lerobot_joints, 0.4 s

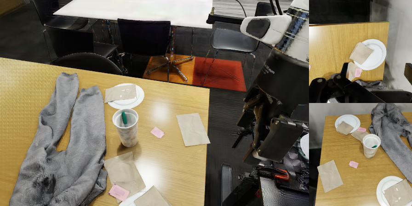R joints 14 -32 15 -154 20 133 15, 356 218 352, 12 21 -97, 1 98 21, 88. Camera 472 428 646, 17 -67 -73, -97 -24 -1
{"j1.pos": 13.7, "j2.pos": -31.8, "j3.pos": 14.6, "j4.pos": -153.8, "j5.pos": 20.0, "j6.pos": 133.4, "j7.pos": 14.9, "grip.pos": 100}

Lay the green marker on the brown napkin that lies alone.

{"j1.pos": 6.5, "j2.pos": -21.7, "j3.pos": 17.3, "j4.pos": -149.0, "j5.pos": 13.6, "j6.pos": 139.1, "j7.pos": 23.2, "grip.pos": 100}
